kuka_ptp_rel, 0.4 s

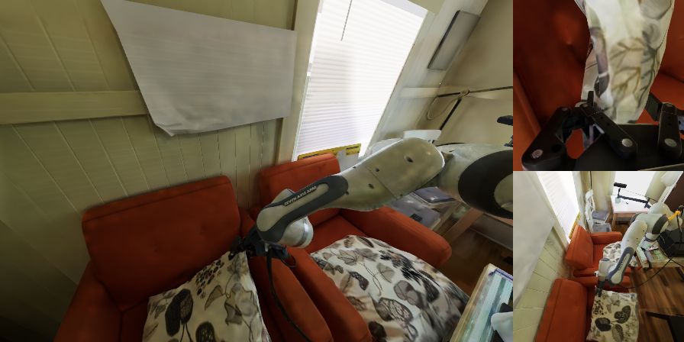R joints 28 63 15 -82 49 165 -1, 595 527 -70, 13 59 -80, 17 78 60, 69. Camera 256 663 548, 73 -45 -52, -50 -86 3

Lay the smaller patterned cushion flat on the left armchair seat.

PTP_REL {A1 0.19, A2 0.12, A3 -0.31, A4 0.32, A5 -0.08, A6 -0.47, A7 0.31}
GRIP(40.4)
